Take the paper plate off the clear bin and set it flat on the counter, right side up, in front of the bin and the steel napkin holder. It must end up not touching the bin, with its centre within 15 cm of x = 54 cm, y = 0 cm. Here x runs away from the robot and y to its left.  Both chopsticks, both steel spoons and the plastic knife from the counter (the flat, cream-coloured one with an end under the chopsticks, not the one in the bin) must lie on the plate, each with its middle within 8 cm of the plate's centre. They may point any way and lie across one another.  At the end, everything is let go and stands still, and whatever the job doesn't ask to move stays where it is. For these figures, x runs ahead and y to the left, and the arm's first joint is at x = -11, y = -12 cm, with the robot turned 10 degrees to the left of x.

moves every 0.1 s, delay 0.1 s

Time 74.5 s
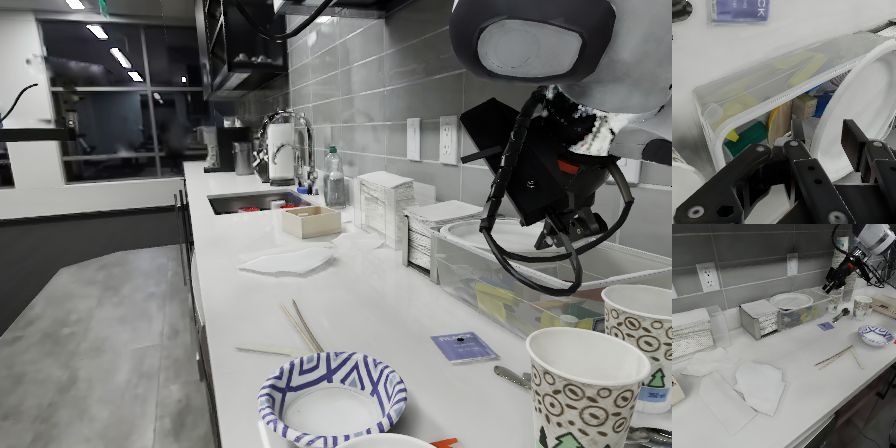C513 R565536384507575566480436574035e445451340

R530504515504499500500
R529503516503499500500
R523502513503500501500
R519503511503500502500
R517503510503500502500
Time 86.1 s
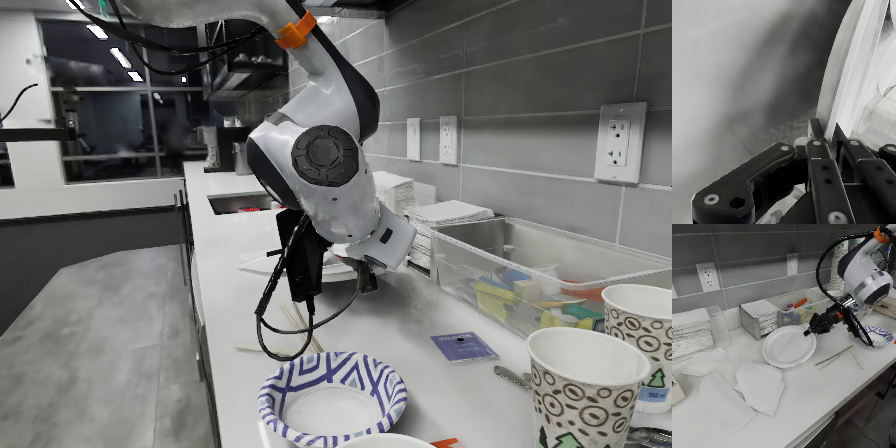C513 R513563429516563576481426565009e427441348

R501500498
R499499497
R499498497
R499498497
R499498497
R499498498
R498498498
R498498498
R498498498
R498498498
R497498499
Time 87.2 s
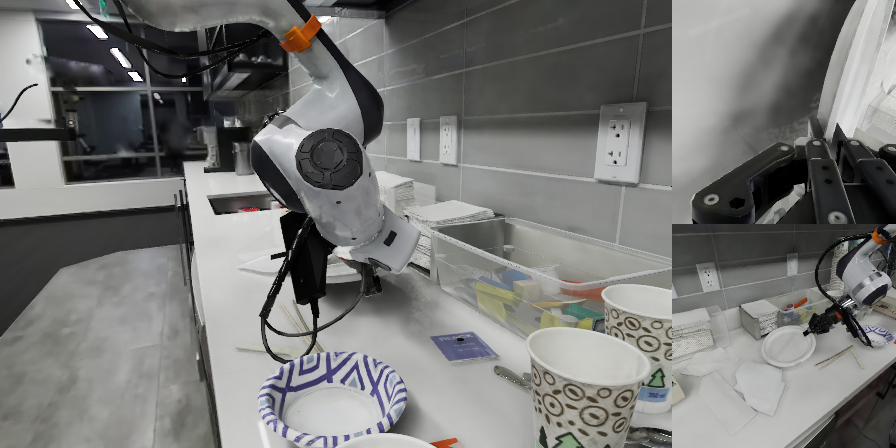C513 R514563429517563576481427565009e428441348

R497499499
R497499500
R497499500
R497499501
R497499501
R497500501
R498500502
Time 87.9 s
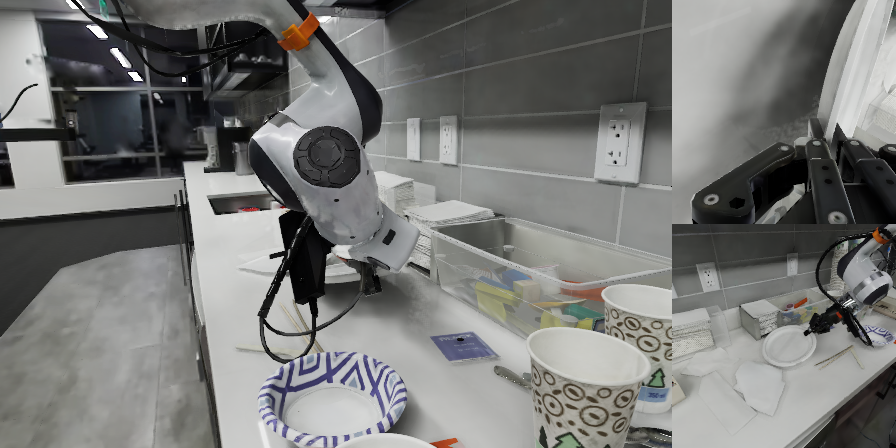C513 R514563428517563575481427566009e427441348

R498500502
R499500502
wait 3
R500505501500500501514
R500510501
R500515501
R503517502501500500494
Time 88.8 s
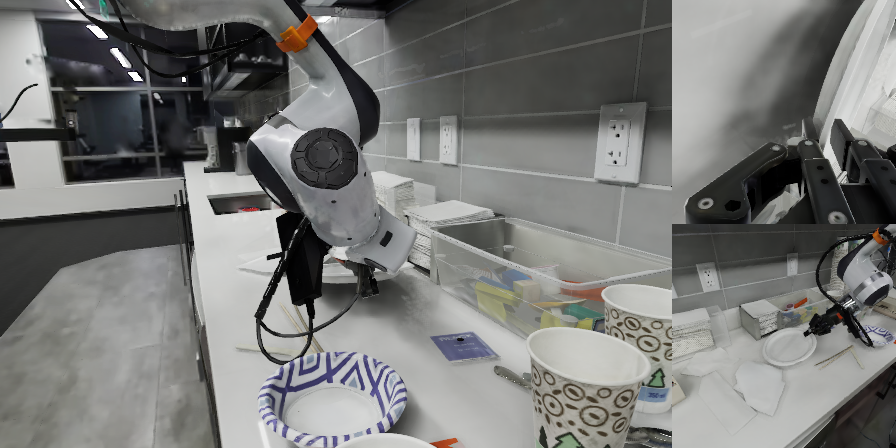C513 R512564428516564575481427566021e427441348

R506517502
R508517503501501499504
R509511504502501499511
R511505505502501499507
R514498498
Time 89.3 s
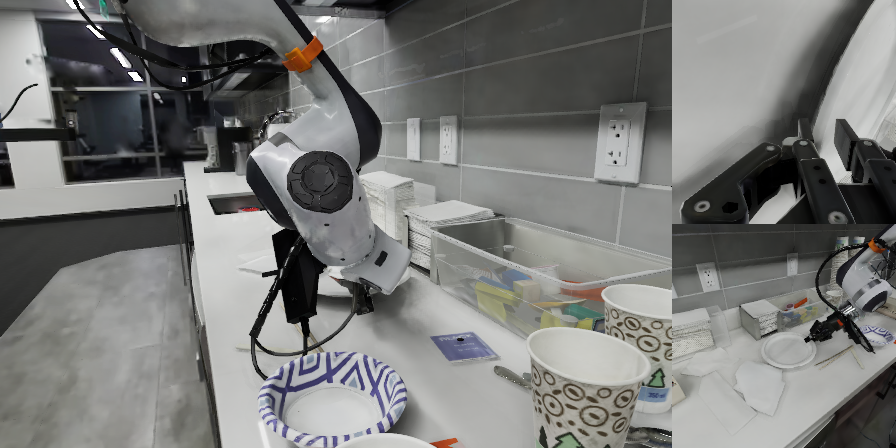C513 R510571427515565574482428567024e430443350

R516493491
R518491484
R517488480
R509482479501502501520
R501475480500505503520
